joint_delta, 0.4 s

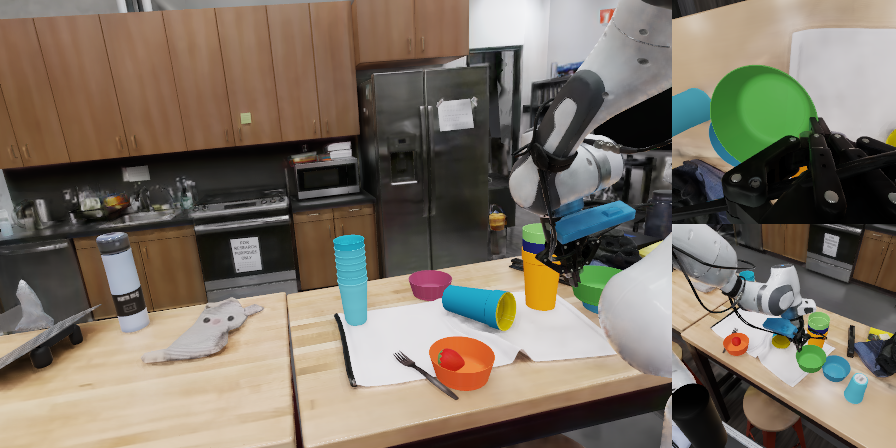R joints -19 -9 -5 -146 -23 140 7, 400 -222 121, -5 -25 -97, 23 94 -26, 3. Camera -207 435 494, 94 -23 -25, -27 -96 -10

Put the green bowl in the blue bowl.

R492533436544528541223497
